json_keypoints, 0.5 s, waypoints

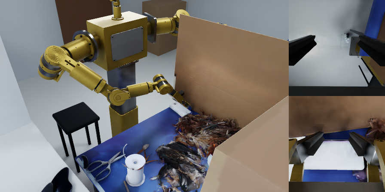R 306 255 38, 9 64 -76, 99 -14 0, 60. L 349 489 143, 0 2 -100, 1 -100 -2, 91. Camera 1036 -784 966, -61 55 -56, 67 74 0
{"right": {"points": [295.3, 177.8, 129.4, 266.8, 260.7, 38.1, 346.1, 249.2, 38.1]}, "left": {"points": [348.9, 486.5, 262.8, 349.0, 433.6, 141.6, 348.3, 544.6, 144.0]}}

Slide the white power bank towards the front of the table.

{"right": {"points": [292.2, 162.7, 133.9, 262.7, 240.2, 38.0, 343.7, 228.3, 38.4]}, "left": {"points": [348.7, 486.4, 262.8, 348.9, 433.5, 141.6, 348.3, 544.5, 144.0]}}
